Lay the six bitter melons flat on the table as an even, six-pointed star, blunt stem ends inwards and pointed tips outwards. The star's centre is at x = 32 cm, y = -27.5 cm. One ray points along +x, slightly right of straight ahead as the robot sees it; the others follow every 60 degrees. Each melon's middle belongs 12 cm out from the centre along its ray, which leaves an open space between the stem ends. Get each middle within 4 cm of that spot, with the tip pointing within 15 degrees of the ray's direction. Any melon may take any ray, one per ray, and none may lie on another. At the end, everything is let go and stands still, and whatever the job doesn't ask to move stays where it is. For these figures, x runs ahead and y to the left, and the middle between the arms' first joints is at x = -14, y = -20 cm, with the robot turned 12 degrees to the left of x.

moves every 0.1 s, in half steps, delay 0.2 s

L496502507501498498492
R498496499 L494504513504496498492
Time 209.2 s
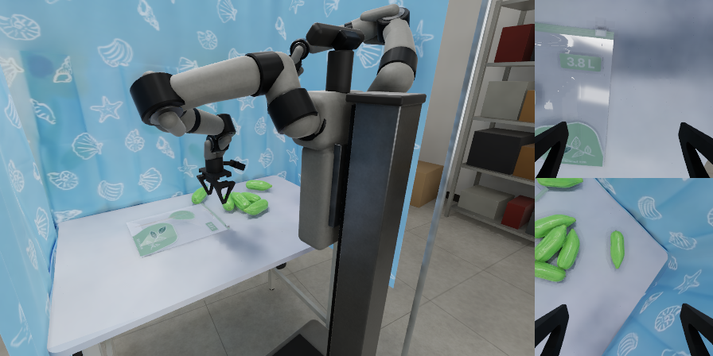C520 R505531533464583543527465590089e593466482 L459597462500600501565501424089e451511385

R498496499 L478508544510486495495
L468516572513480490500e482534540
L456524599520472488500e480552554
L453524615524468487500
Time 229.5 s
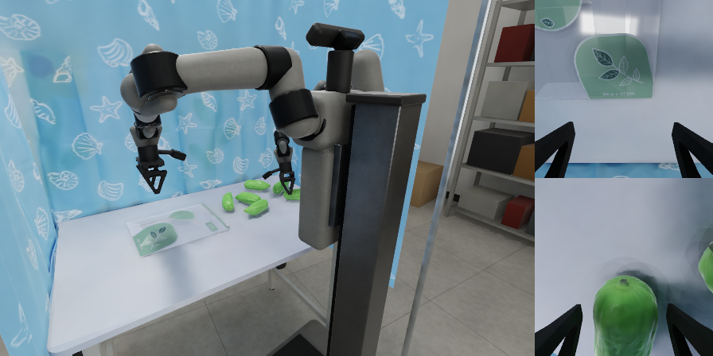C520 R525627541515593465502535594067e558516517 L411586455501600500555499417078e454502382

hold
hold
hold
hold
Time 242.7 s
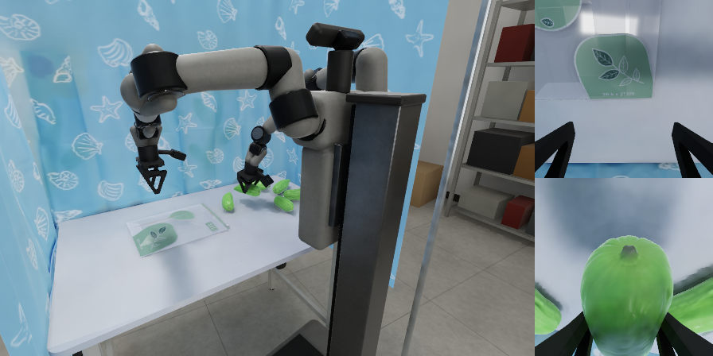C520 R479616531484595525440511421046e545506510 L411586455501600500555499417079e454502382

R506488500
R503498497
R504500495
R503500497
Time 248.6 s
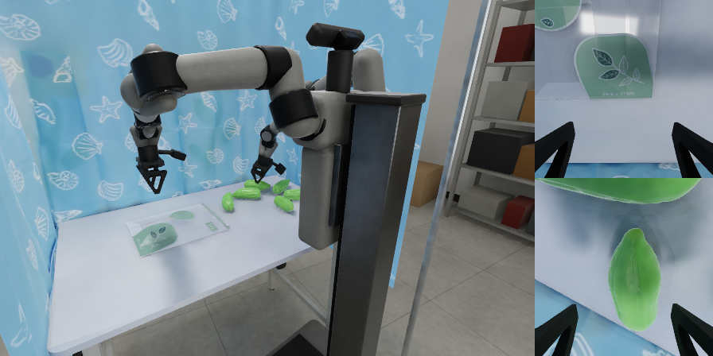C520 R491620569483593532463524410074e544517512 L411586455501600500555499417079e454502382

R485530496
R485512496499498502460
R487502497499498502460
R491498495499496502460
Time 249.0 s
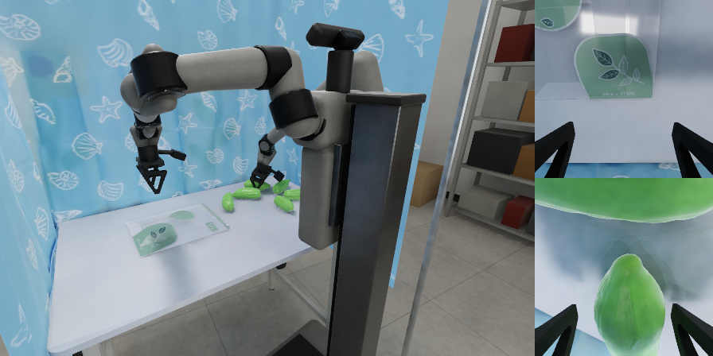C520 R489629571483594531464524410068e539527509 L411586455501600500555499417079e454502382

R494500495500498500460
R494498498500498500460
R496498499500498500460
R495478496
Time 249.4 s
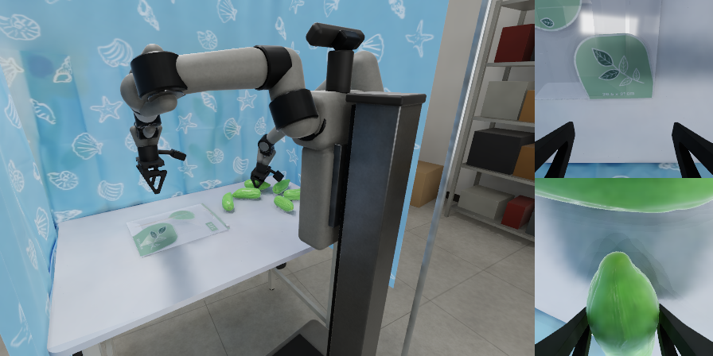C520 R489629571483594531464523410049e538527509 L411586455501600500555499417079e454502382

R497458497
R499424504
R511406515
R513414516
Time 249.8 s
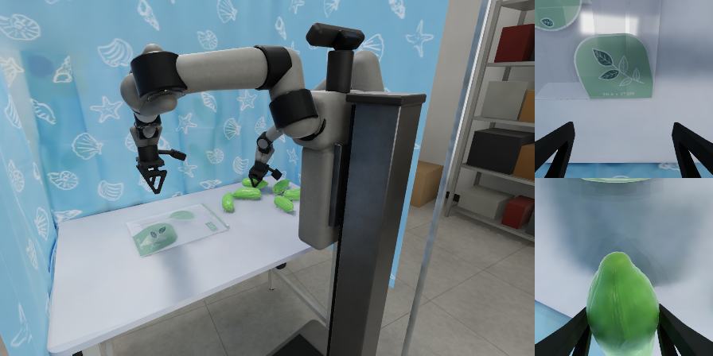C520 R486624568481594529465521409049e539523510 L411586455501600500555499417079e454502382

R510432513
R509468505
R510492501
R511504499
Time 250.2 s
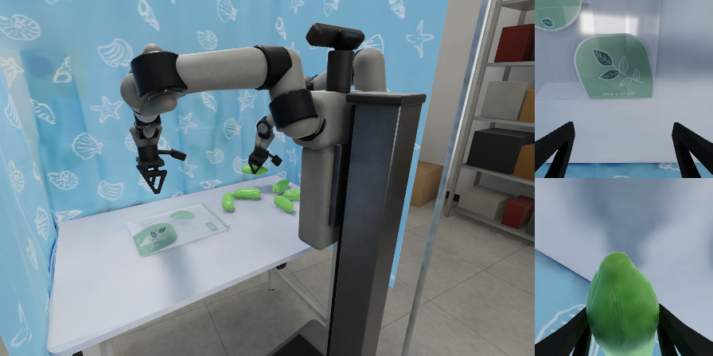C520 R486609571480593531465523409049e542512511 L411586455501600500555499417079e454502382

R510504501
R512504502
R512502502
R509502502
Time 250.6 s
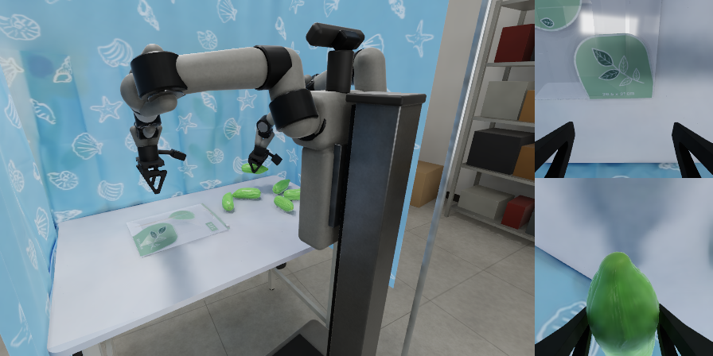C520 R486608570481593531465523409049e543511511 L411586455501600500555499417079e454502382

R503502500
hold
hold
R500500494502504501490
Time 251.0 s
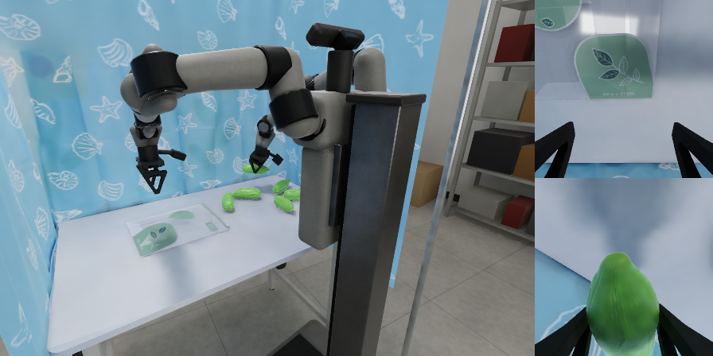C520 R487608571482593531465523409049e543511511 L411586455501600500555499417079e454502382

R501500490500510500490
R500500469500530500490
R499494455502548501490
R494492427499564504490
R496492421500576503490
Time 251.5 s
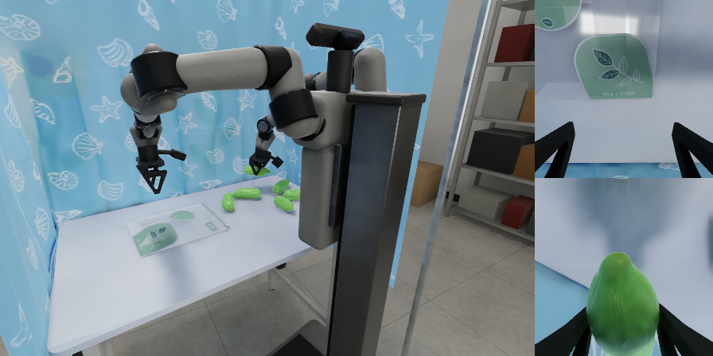C520 R489610566488593534451524416049e545509511 L411586455501600500555499417079e454502382

R499490423500582503490
R496490421500582503490
R498492419502582501490
R496492418502582501490e483490489
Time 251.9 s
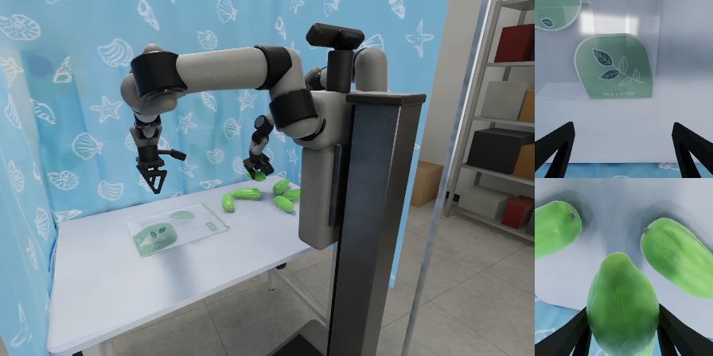C520 R489610549507593535414524454049e549505512 L411586455501600500555499417079e454502382

R494494414500582503490e472494487
R491496409503580503490
R492512407502574501490
R490522413499570502490
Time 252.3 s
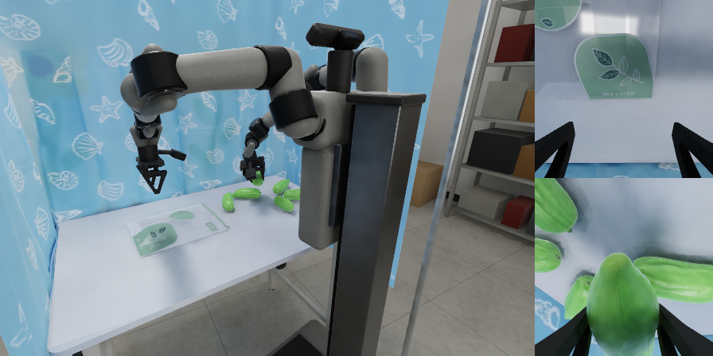C520 R490609536524593527403523505049e548504511 L411586455501600500555499417079e454502382

R493538431497552500490
R495548451497536500490
R492552475500518503490
R491552495502508504490
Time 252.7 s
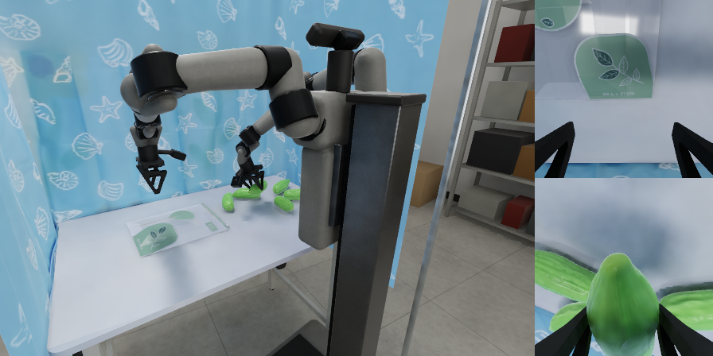C520 R490614518534593513418523552049e540511510 L411586455501600500555499417079e454502382

R493548499
R495546503
R493534502e485520490
R496524502e485512490
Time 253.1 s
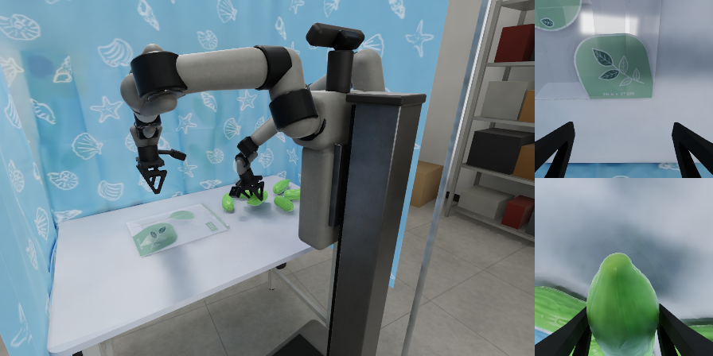C520 R490624516534593510421523557049e538519509 L411586455501600500555499417079e454502382

R494510500500498500525
R492502501502498501525
R493500502502500501523
R496500502502500501506
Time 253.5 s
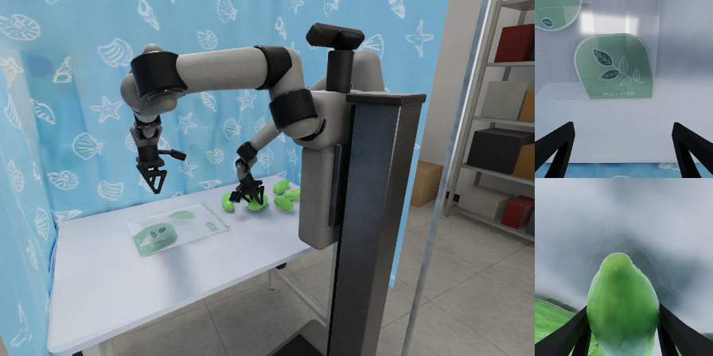C520 R490628516534593510421523557050e536522508 L411586455501600500555499417079e454502382

R495498503
R496498505
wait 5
R498488499
R500476500
R502454501
R503440500
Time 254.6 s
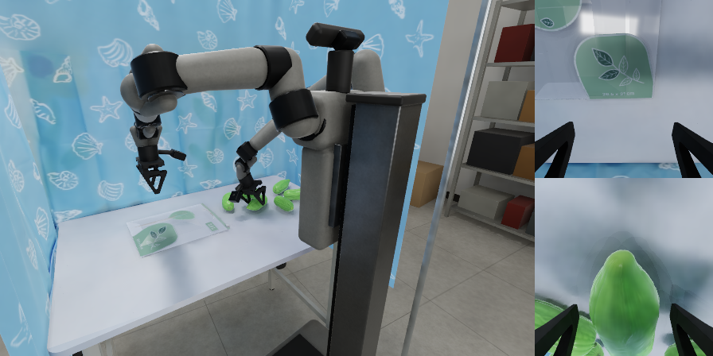C520 R489627517534594511421522557072e536520508 L411586455501600500555499417079e454502382

R492434504503494500506
R479436506506486502506
R450456500510464506500
R428472499513446509500
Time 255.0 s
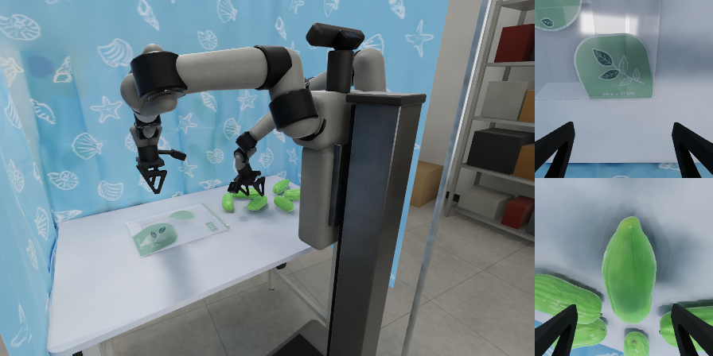C520 R488618517533593513419521555075e537514508 L411586455501600500555499417079e454502382

R410490495515432513500
R399500493517426517500
R415502501515438516500e472494474
R428502499511446515500e478496476
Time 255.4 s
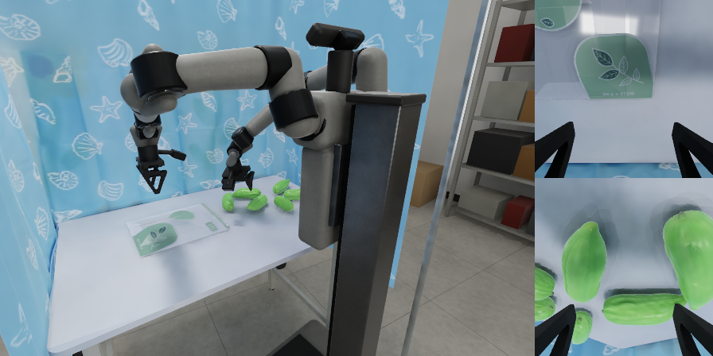C520 R472612516516593532402510520077e533509504 L411586455501600500555499417079e454502382

R453498500506466508500
R476498501505482504500
R494500500502492501500
hold
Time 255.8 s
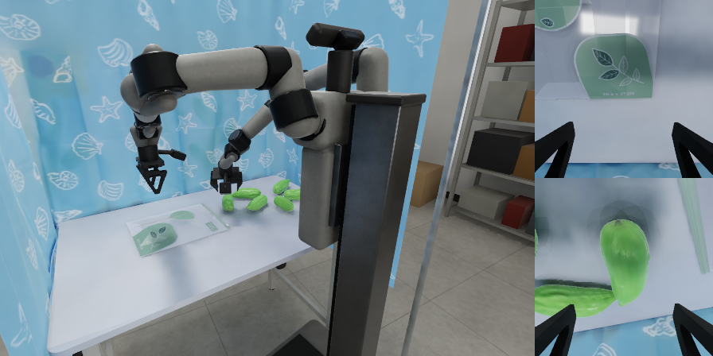C520 R459612516496592540401500489077e530508500 L411586455501600500555499417079e454502382

hold
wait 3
R501516508
R500532513
R502554523
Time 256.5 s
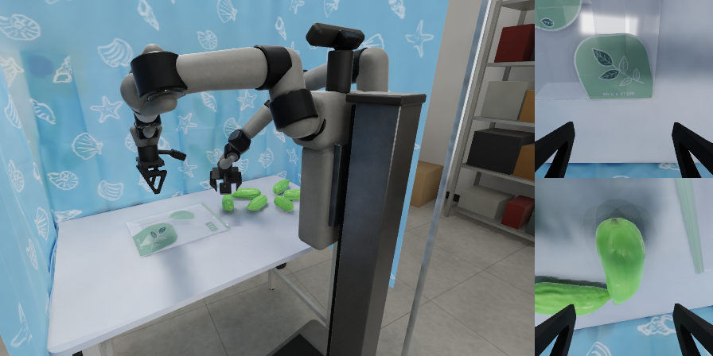C520 R458612516494591540401500486077e529509500 L411586455501600500555499417079e454502382

R500570518500498497500
R497570519
R498564514
R496546507
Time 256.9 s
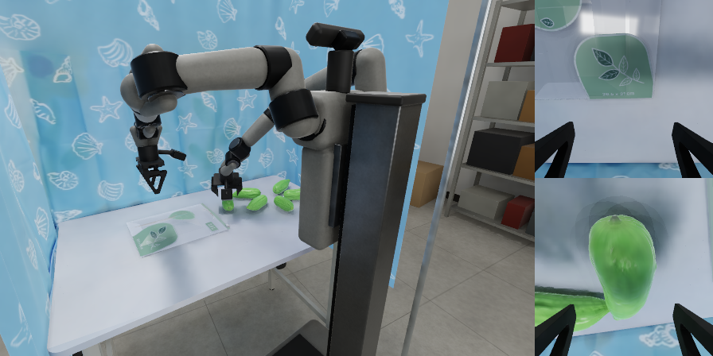C520 R458622522495591542401500486077e528516501 L411586455501600500555499417079e454502382

R499532502
R497516497497500500460
R498506496497500500460
R500502497500500500460
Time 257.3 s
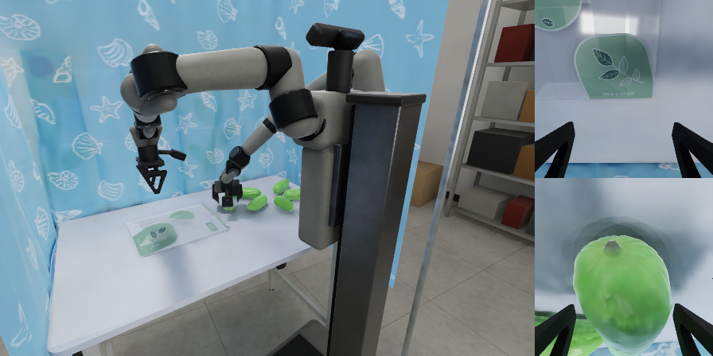C520 R458629525495591542401501486077e527523500 L411586455501600500555499417079e454502382

R500500497500500500460
R500500497500500500460
R498502499500502500460
R498480499
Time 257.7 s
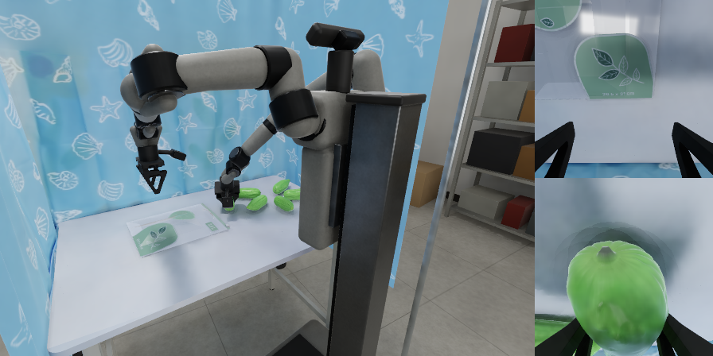C520 R458630525495591541401501486046e527523500 L411586455501600500555499417079e454502382

R498460496
R498426499
R501406508
R500412516
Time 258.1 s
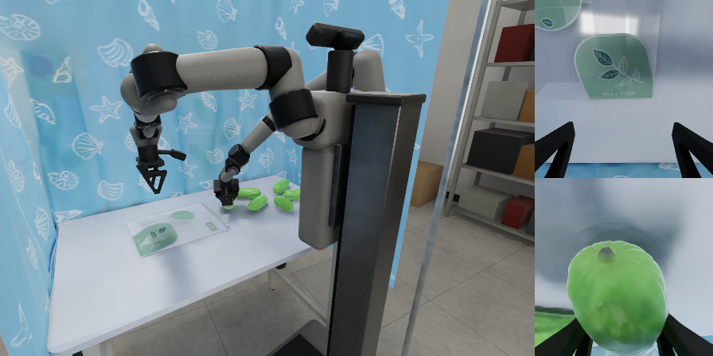C520 R457626523495591540401501484046e527520500 L411586455501600500555499417079e454502382

R500430513e511442493
R503464505e504468493
R503488500
hold
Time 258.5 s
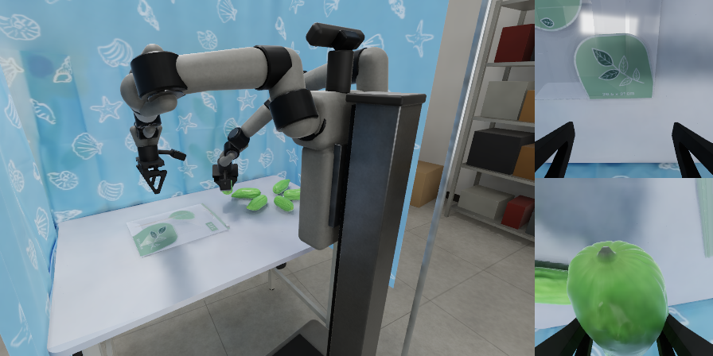C520 R457611525495591542401500487046e529509500 L411586455501600500555499417079e454502382

R503502497
R503504497
R503504497
R504502498
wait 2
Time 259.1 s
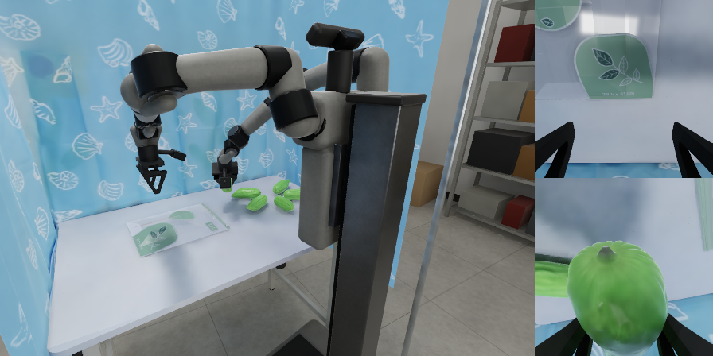C520 R457609525495591542401500486046e529507500 L411586455501600500555499417079e454502382

hold
hold
R506500508500498500490
R510500513
R530500541500492500490
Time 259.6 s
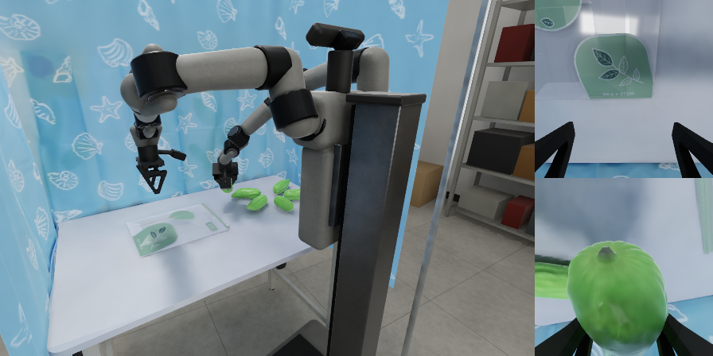C520 R457610525495591541401501486046e530507500 L411586455501600500555499417079e454502382

R544498566500486500490
R565496600503484500490
R573494612503482500490
R576492617502480501490
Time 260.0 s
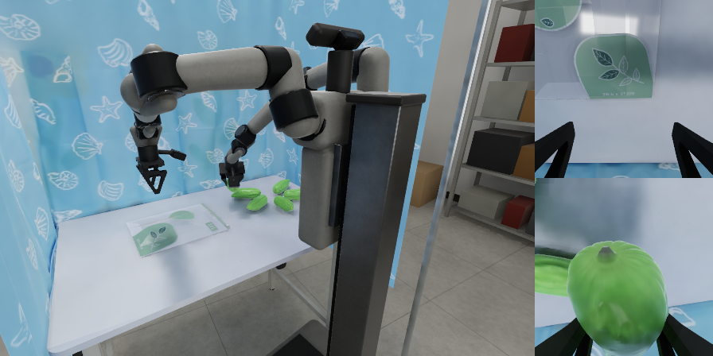C520 R464611532492592539403501478046e534506503 L411586455501600500555499417079e454502382

R577492620503480503490
R575502619504482501490
R573516609503482500490
R556536576500486500490
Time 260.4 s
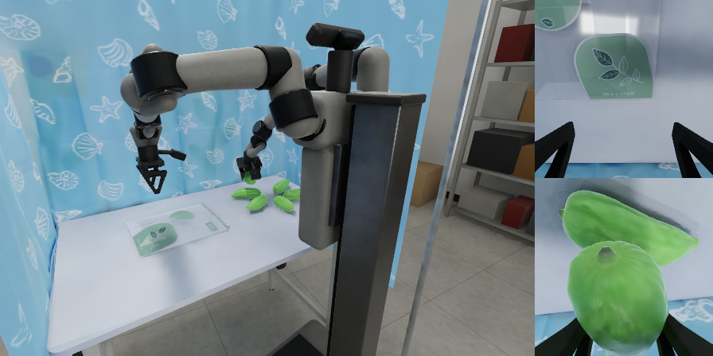C520 R477611550486592537407500464046e543504508 L411586455501600500555499417079e454502382

R544550553501490498490
R520556522
R503558505
R490554494e493548505
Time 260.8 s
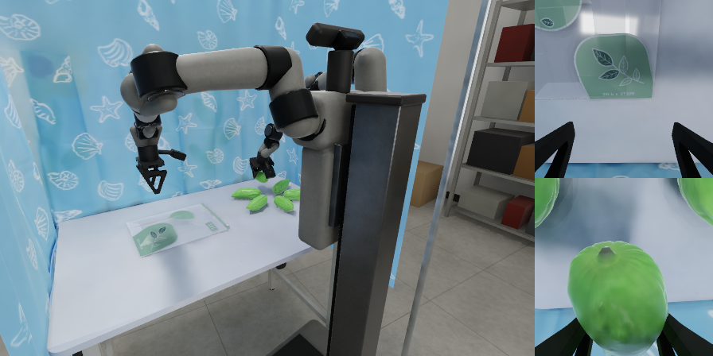C520 R490617569482591537411501455046e547511512 L411586455501600500555499417079e454502382

R488548495e495544503
R496534499
R499522507
R494508508502502501530
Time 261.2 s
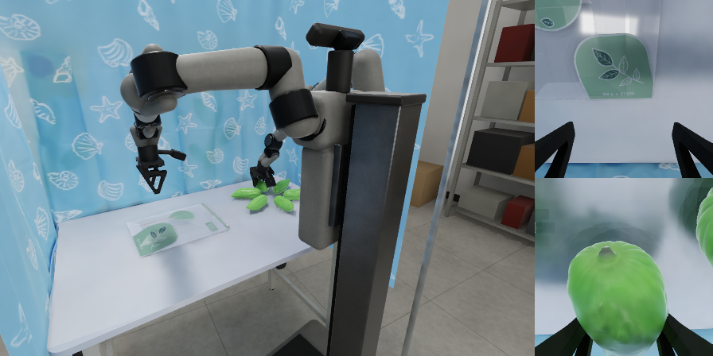C520 R489627567481592535412500452046e546519513 L411586455501600500555499417079e454502382

R490500505502500501530
R488498498500500503527
R489496501502500504508
R490498499
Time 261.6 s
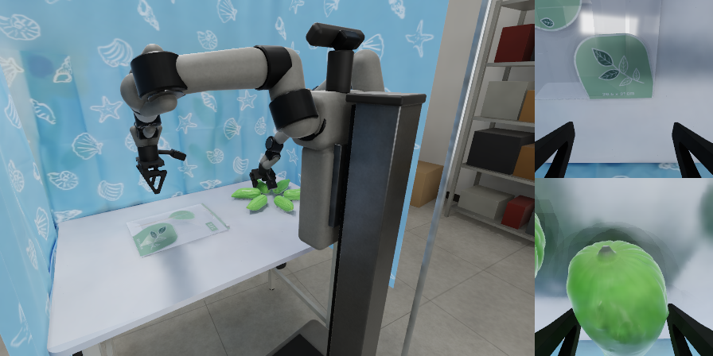C520 R491630569483592536411501454070e545522513 L411586455501600500555499417079e454502382

R490496502
R493496502
R496498499
hold
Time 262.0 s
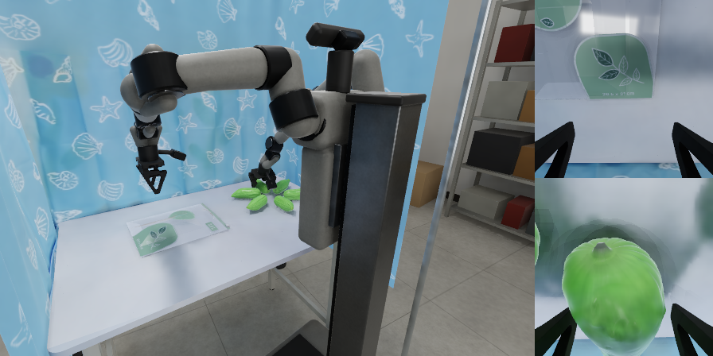C520 R491630569482591536411501454074e545522513 L411586455501600500555499417079e454502382

hold
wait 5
R500484500
R500466500
R500432506
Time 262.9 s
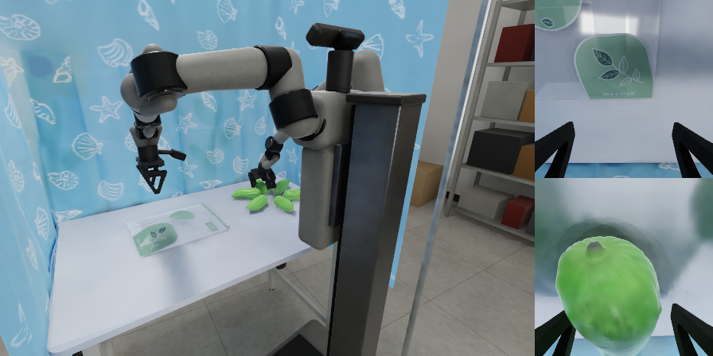C520 R490630568481591536411500454074e546521513 L411586455501600500555499417079e454502382

R510410513
R511400515
R512402510
R512424508
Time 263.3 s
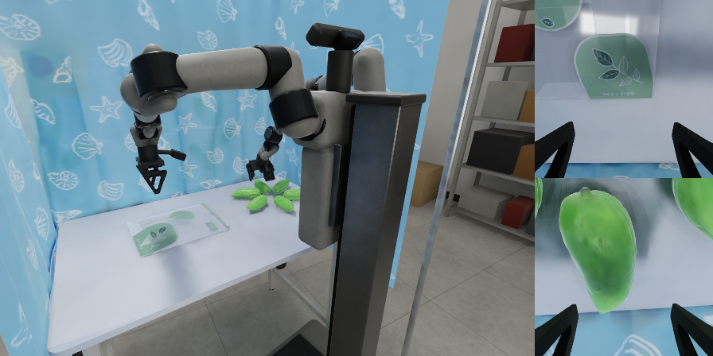C520 R488616568479591536412499453074e548512513 L411586455501600500555499417079e454502382

R512446508
R513476503
R513496498
R511504499
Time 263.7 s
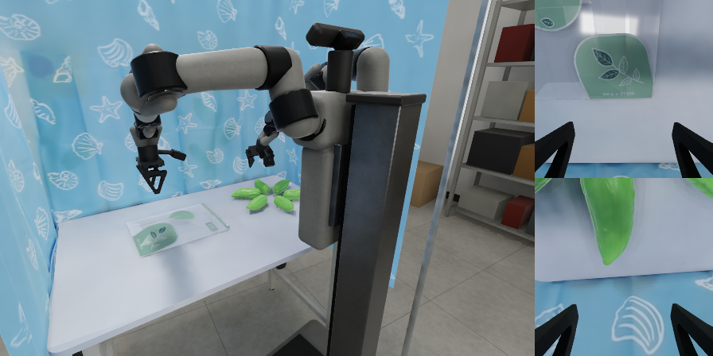C520 R488602569479590538412499453074e551502511 L411586455501600500555499417079e454502382

R513506500
R513506500
R512504502
R509502502
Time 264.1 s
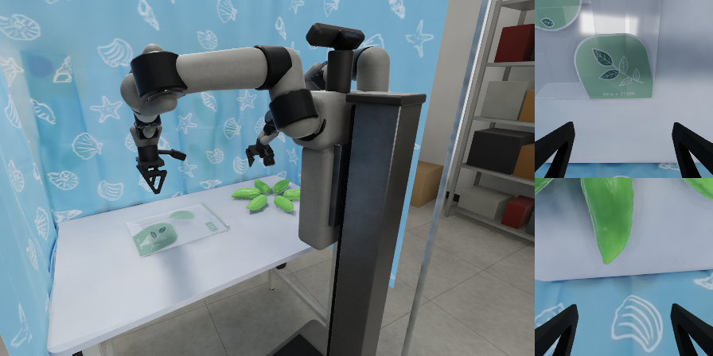C520 R488601569479590538412499453074e551501511 L411586455501600500555499417079e454502382

R506502502
R504502501
hold
hold
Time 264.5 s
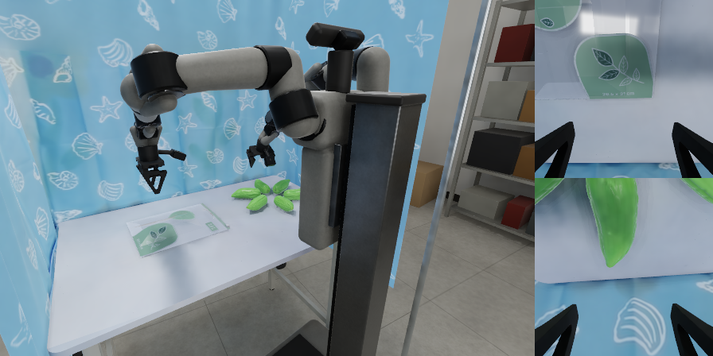C520 R489602569480591537412500453074e552501511 L411586455501600500555499417079e454502382

hold
hold
hold
hold
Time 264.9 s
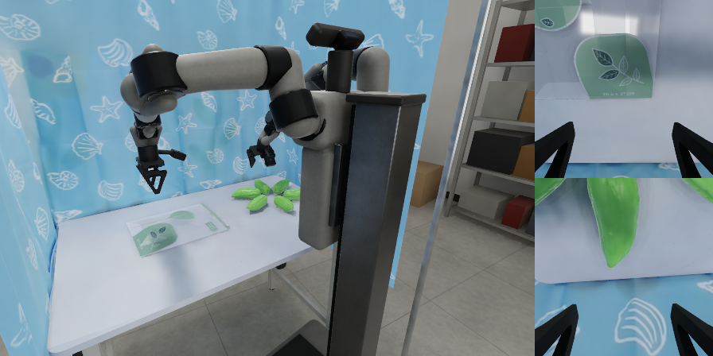C520 R489602569481591537411500454074e552501511 L411586455501600500555499417079e454502382

hold
hold
hold
hold
